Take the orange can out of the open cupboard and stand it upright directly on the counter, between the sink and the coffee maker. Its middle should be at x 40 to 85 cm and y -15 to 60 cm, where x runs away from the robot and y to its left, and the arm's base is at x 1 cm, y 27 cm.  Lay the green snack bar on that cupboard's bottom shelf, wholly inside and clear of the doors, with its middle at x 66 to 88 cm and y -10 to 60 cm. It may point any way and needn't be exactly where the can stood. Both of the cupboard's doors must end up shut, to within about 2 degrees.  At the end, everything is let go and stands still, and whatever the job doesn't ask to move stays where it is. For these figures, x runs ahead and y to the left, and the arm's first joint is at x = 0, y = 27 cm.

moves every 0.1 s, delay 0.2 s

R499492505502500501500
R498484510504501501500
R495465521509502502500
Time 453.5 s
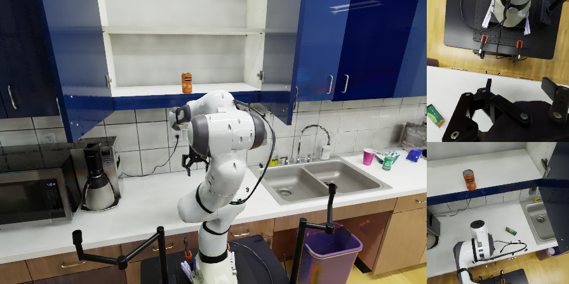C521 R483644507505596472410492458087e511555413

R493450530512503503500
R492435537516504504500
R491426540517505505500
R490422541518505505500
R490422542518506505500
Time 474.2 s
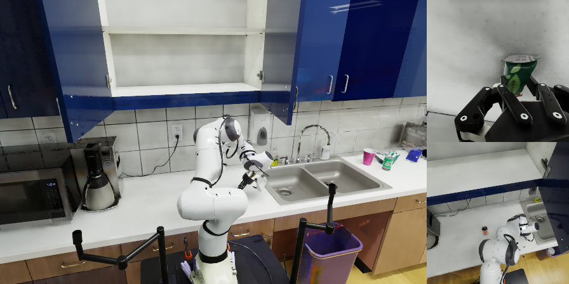C521 R536718592450584523459500409043e504589508

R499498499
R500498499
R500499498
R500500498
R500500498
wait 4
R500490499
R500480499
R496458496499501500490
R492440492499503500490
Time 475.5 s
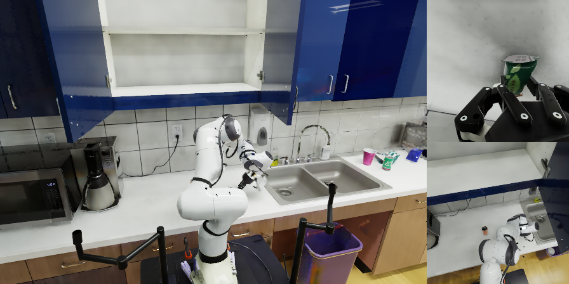C521 R535717592450584523459500409043e504587507

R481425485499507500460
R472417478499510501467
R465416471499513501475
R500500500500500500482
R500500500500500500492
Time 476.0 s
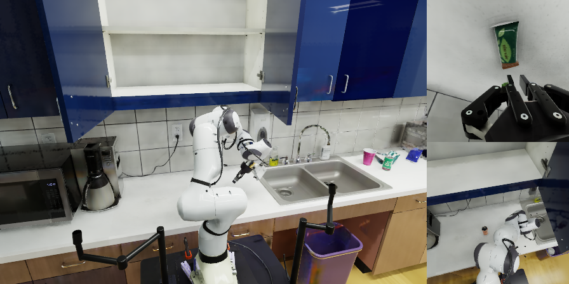C521 R531695590453584526454501411013e501575497

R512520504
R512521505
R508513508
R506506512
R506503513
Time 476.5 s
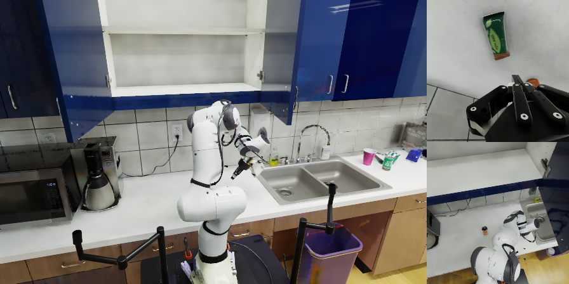C521 R529691587453584526452500413000e500569490

R505503511
R503503507
R501503503
hold
hold
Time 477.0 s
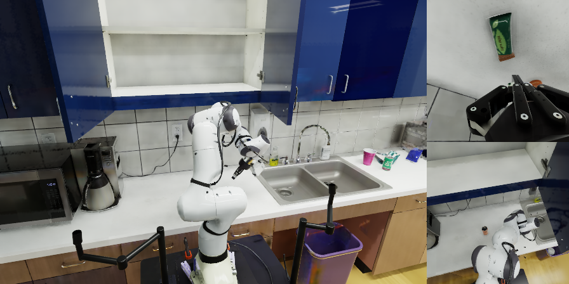C521 R530692590454584527452501412000e500571493

R499498499
R499498499
R499498498
R501506499500497500540
R502513499500494500540
R505522500500491500540
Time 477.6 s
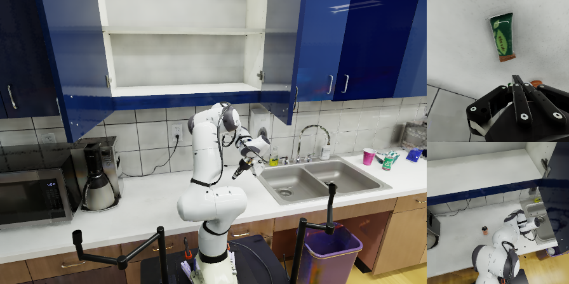C521 R530693590453584526453501412002e501572494

R508530502499489500540
R509535503499487500540
R510538504498487500540
R510538504498488499540
R510537505498490499536
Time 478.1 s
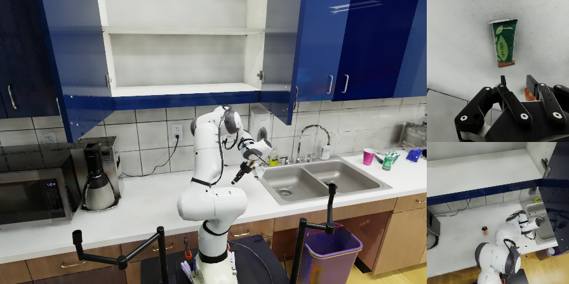C521 R531698589449583522462501408042e503576498

R509535504498493499526
R509534504498496499516
R508530503499497499507
R507526503
R505519504
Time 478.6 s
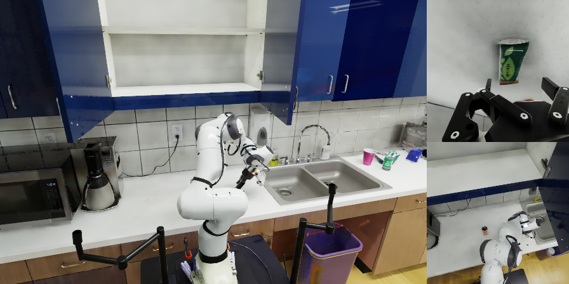C521 R534712590447583516472500404087e507586506

R504513504
R503508503
R502505502
R501503501
R501503501
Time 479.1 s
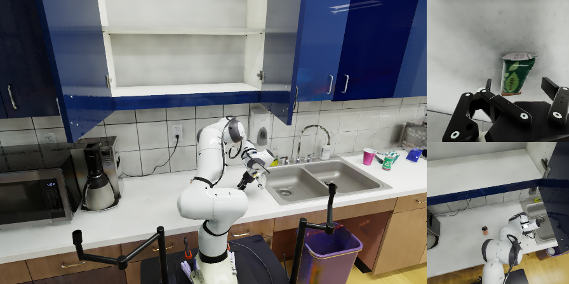C521 R535717591447583515473500404087e508590508

R501503501
R501503501
R501503500
hold
hold
hold
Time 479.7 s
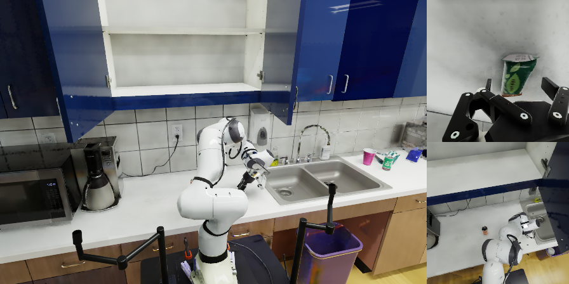C521 R535718591447584515473500404087e508591509

hold
hold
R500499501500501499460
R500499500500501499460
R500499500500501499460
R499498500500501500460
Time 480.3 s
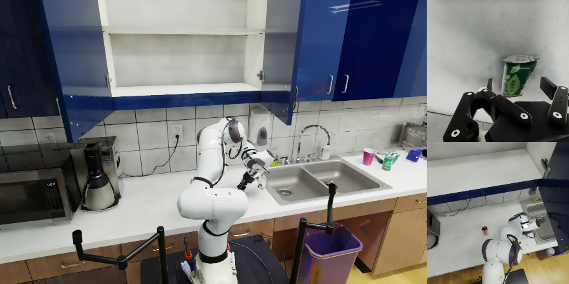C521 R536718591447584515473500404084e508591509

R499498499500500500460
R499498499499500500460
R499498499499500500460
R499498499499500500460
R499498499499500500460
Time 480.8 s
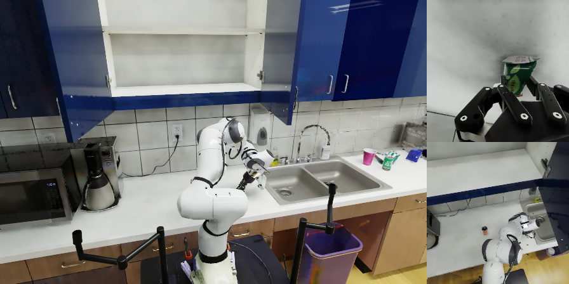C521 R536718592448584515473500404043e508591509

R499498499
R499498499
R499498499
R499498499
R500498498
R501498498
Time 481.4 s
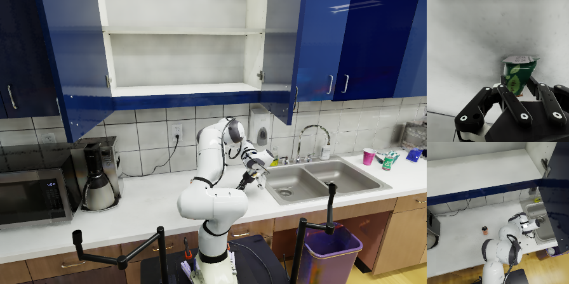C521 R535718592448584515473500404043e508591509

R501498498
R501499498
R501499498
hold
hold
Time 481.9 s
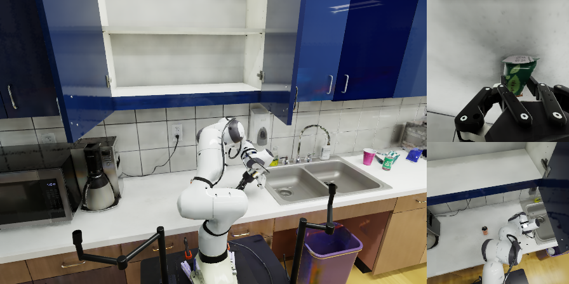C521 R535718592448584514473500404043e508590508

hold
R500490498
R499480498
R494458495500502500490
R489439492501504501490
R477425485501508501490
R468417478501511501490
R460416471500514501490
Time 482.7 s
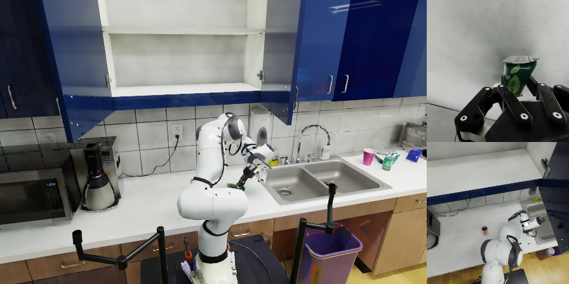C521 R536707592449584515471500404042e507584504

R457417468501515500490
R456419466501516500490
R456420465502516501490
R457419465502517501490
R459418466502517501490
